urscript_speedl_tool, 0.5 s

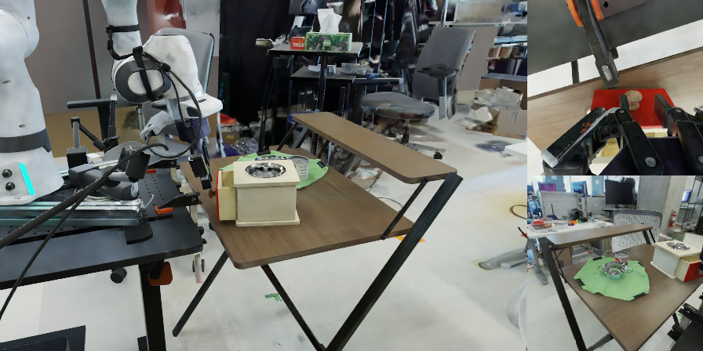R -137 399 956, 19 98 2, -7 -1 100, 35. Camera 486, 0 37 93, 100 0 0

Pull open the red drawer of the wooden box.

speedl(in_tool([-0.075, -0.002, 0.013, 0.01, 0.26, -0.01]), a=5)
rq_move(153)
